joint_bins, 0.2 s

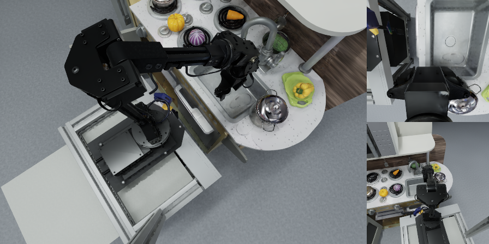R joints -11 -9 38 2 63 -100, 228 -37 185, -4 0 -100, 100 0 -4, 48. Camera -4 -153 675, 16 22 -96, 81 -58 0

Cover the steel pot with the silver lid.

128 129 128 128 128 128 255
